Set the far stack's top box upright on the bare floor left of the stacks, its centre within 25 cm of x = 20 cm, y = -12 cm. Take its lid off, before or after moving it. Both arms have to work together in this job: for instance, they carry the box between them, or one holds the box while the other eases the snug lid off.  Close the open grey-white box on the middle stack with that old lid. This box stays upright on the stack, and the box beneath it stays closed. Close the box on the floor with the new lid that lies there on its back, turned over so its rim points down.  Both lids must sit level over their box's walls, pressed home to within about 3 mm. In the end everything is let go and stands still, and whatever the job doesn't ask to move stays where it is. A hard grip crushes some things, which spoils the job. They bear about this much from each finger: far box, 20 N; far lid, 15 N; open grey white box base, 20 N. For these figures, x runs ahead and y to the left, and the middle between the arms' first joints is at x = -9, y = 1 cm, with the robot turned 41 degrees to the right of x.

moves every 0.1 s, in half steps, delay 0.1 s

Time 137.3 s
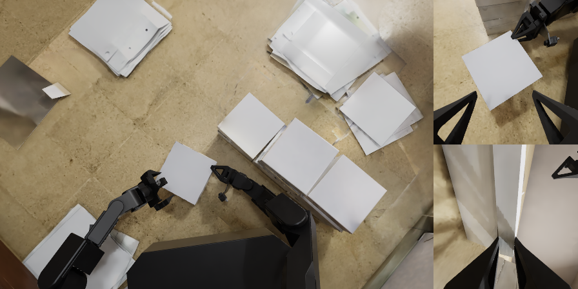C582 R502831273415532543469405508024e570752227 L460812255554577533554498416099e392738186

R494508501 L556520557497498508500
R494508501 L555520553497500508500
R494508501 L547528552499500506500
R494508501 L533532546499498506500
R494508501 L513528532499498506500
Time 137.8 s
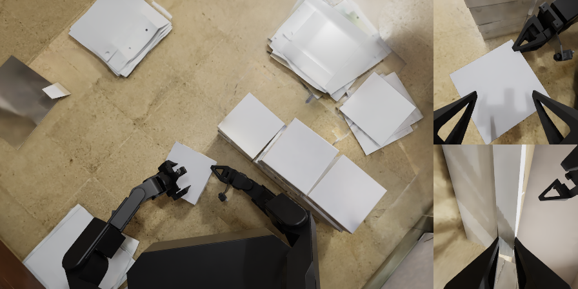C582 R502831273415532543469405508024e570752227 L474819264551581530554497416099e405744197

R494508501 L501522522
R494508501 L493522521
R494508499 L491524519
R494508501 L500520516
R494508499 L500512514
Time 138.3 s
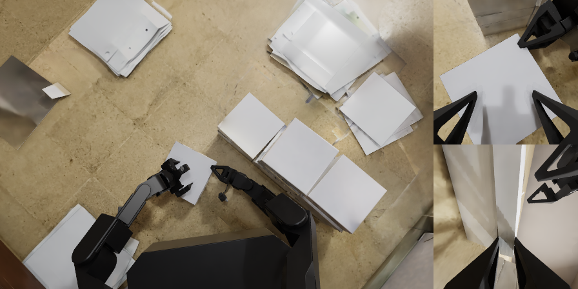C582 R502831273415532543469405508024e570752227 L475826266550581530555497417099e410746200

R494508501 L498510514
R494508501 L498510512
R494508499 L500512512
R494508501 L502512510
R494508501 L500514510
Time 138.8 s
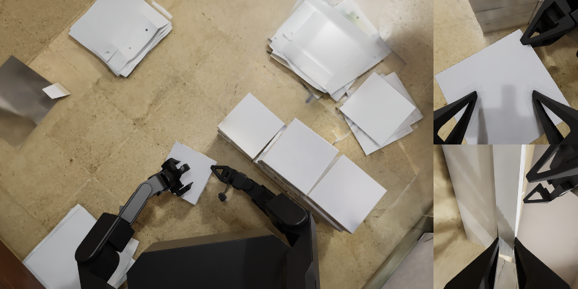C582 R502831273415532543469405508024e570752227 L475829267550581530555497417099e412746201

R494508501 L500514510
R494508501 L499510508
R494508501 L501504508
R494508501 L501502506
R494508501 L501502506
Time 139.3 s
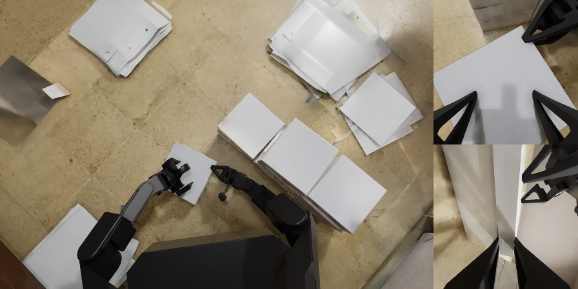C582 R502831273415532543469405508024e570752227 L475831267550581530555497417099e413747202

R494508501 L501502508
R494508501 L501502508
R494508499 L501502506
R494506499 L503500505
R494506499 L503500505
R494506499 L503500505
R494506499 L503500505
R494506499 L503500505
R494506499 L503500505
R494506499 L504500503
R494506499 L503500505
R494506501 L503500505
R494506499 L503500505
R494504501498502500514 L504500503
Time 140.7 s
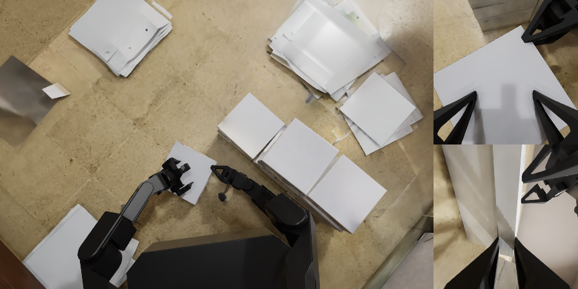C582 R502831273415532543469405508024e570752227 L475831267550581530555497416099e414747202

R492502501498502500507 L503500505
R494502501 L504500503
R494502501 L504502503
R500498498 L504502503
R507496495 L504502503
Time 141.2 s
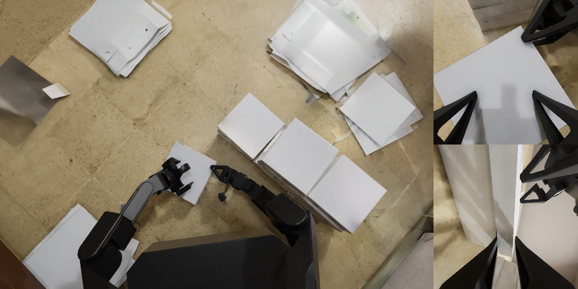C582 R502831273416531544469405509029e571752227 L475831267550581530554497416099e414747202

R520492491
R529486484 L504502503
R540470480500496500532 L502504502
R537452481500498500532
R509422493504498503518 L496504501
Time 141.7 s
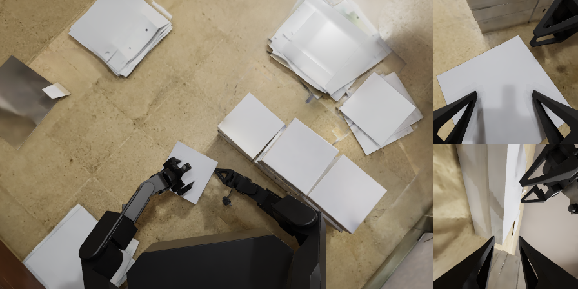C582 R508830268417534545467406511050e578749228 L476831267550581530554498416099e415747203

R486404498503496507500 L496508501
R479412495501494506500 L498510500
R483418489501496504500 L502510498502500502500
R492418489 L504510499
R493422493501496504500 L506508499
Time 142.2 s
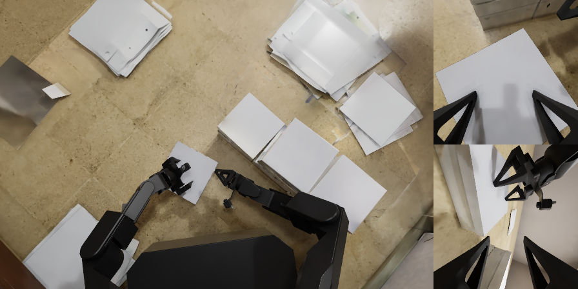C582 R508814267418534545467406511059e590737233 L474833268548582531555499416099e415747203

R490418496501496504500 L504512499
R491416495 L503514496
R491418493501496504500 L501512496
R492446497503498505500e524476500 L501510496
R496478499e513494496 L503510494
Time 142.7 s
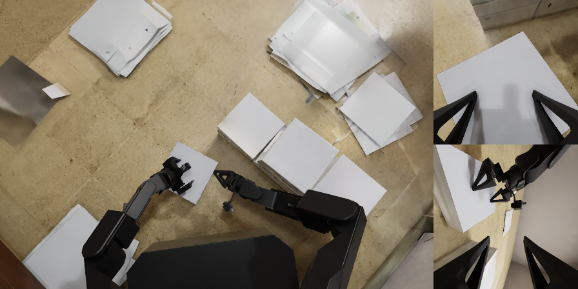C582 R507798265417533544468406510059e597726235 L475834269549581532555500416099e417747204

R500488502 L503508496
R503490505 L503508496
R501490504 L503508496
R503490507 L503508496
R501492504 L503508496
R499494504 L503508496
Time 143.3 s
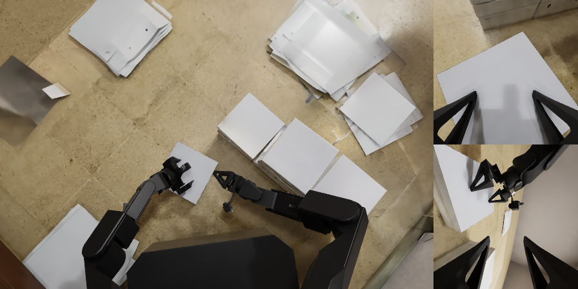C582 R507797265416533544468406510059e598726235 L475834269549581532555500416099e417747204

R500496502 L503496496
R500496502 L503484496
L503472496
L507464497
L495444493505500495500
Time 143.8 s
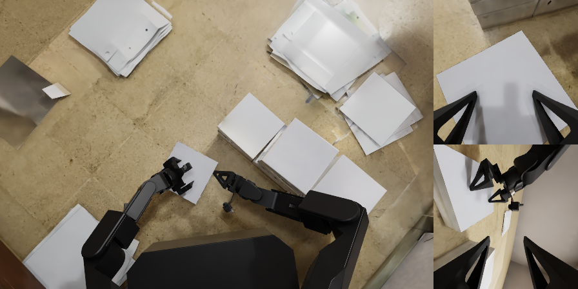C582 R507797265416533544468406510059e598725235 L475833268547583530554500416099e415747203

L487424490507500493500
L484416483506500489500
L476428472506502487500
L471440463508502485500
L460450455506500487500
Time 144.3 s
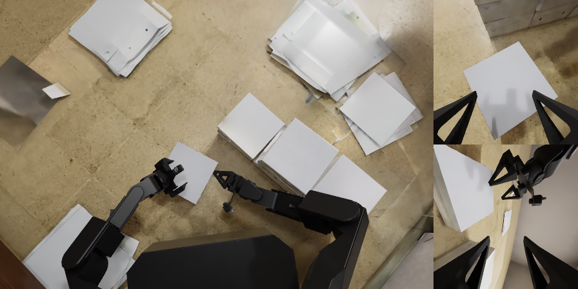C582 R507796265416533544468406510059e598725235 L468818266550580534555502417099e403742196

L475466466504502490500
L478460470504502488500
L473450467506502487500
L466448458506502487500
L463466466503500492500
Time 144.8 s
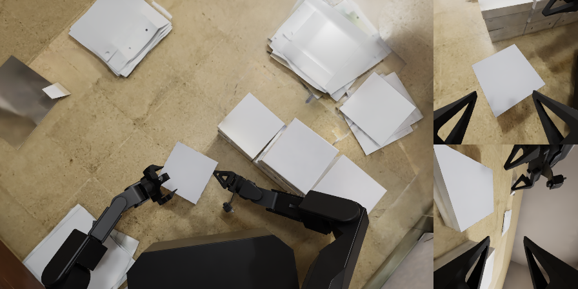C582 R507796265416533544468406510059e598725235 L459809259556574538555501417099e392738187

L478470472503500492500
L490468476504502490500
L492468474504502490500
L481474477503500492500
L485478479501500494500
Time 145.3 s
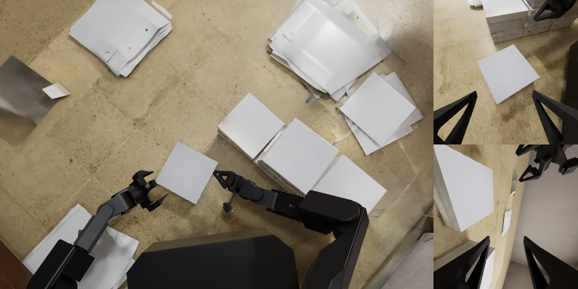C582 R507796265416533544468406510059e598725235 L452803254558570540555502417099e385733180

L495482483
L498480486503502494500
L497482483503502492500
L493484483
L493486483
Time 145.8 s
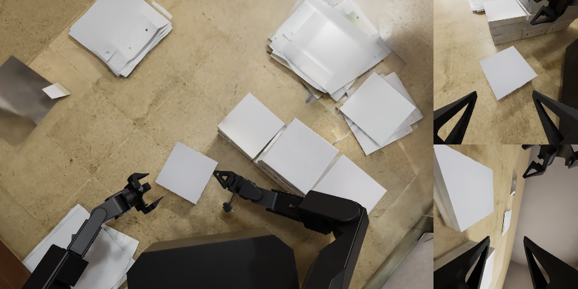C582 R507796265416533544468406510059e598725235 L449800252560568541555501417099e382730176

L500484488
L504488490
L507492491
L507492491
L507492491
L507492491
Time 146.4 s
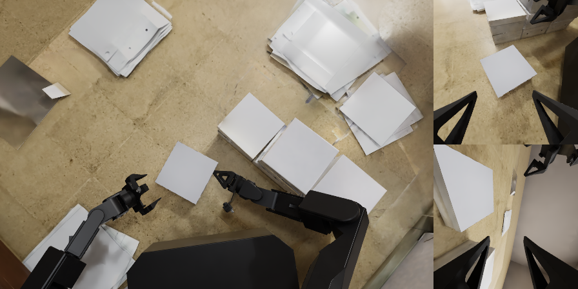C582 R507796265416533544468406510059e598725235 L447799251560568541555502417099e381729175

L503494492
L501496496
hold
hold
hold
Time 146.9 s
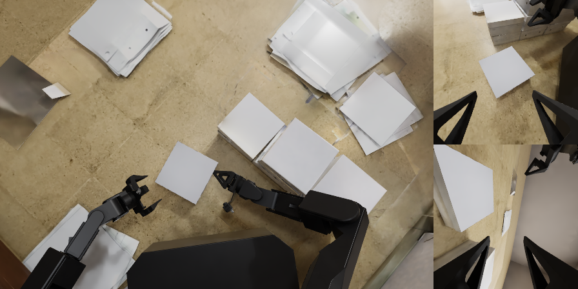C582 R507796265416533544468406510059e598725235 L448799250561568541555501417099e381729175

hold
hold
hold
hold
hold
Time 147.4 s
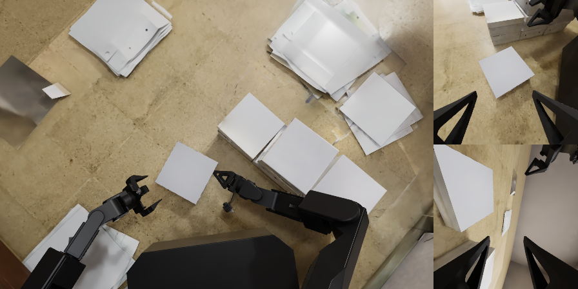C582 R507796265416533544468406510059e598725235 L448798250561567541555501417099e381729175

hold
hold
hold
hold
hold
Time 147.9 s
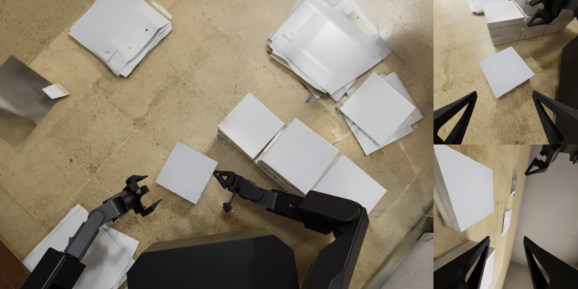C582 R507796265416533544468406510059e598725235 L448798250561567541555501417099e381729175

done
